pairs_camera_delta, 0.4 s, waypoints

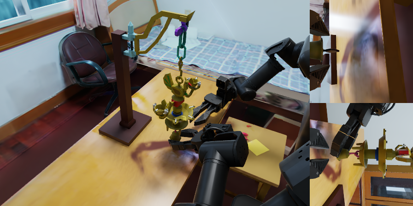R 174 79 1006, -70 55 -45, -70 -43 56, 21. L 86 147 945, -63 3 78, -68 47 -57, 60. Camera 760, 0 -79 -61

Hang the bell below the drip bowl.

R: position x=+0 y=+0 z=+0 rotation rx=+0.1 ry=+0.0 rz=+0.0 | L: position x=+36 y=+8 z=-37 grip=+1
